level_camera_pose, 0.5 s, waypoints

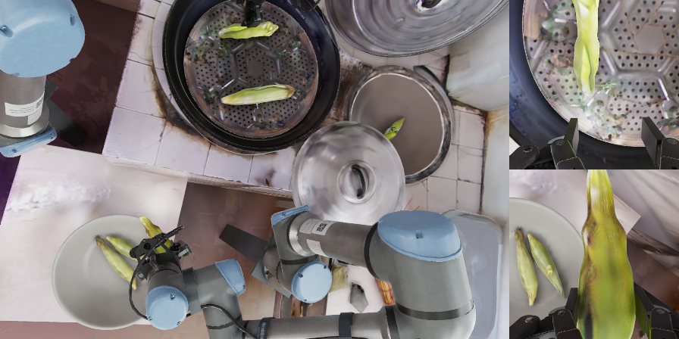R 41 933 -166, 2 98 19, 88 -10 47, 50. L 237 827 487, 0 100 0, 22 0 -97, 58. Camera 1030, 31 95 6, 95 -31 0
R510733209502598519588490547050 L559707372500600500522500403058

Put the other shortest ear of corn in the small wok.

R534715235501599516596495526010 L558707369500600500522500403058
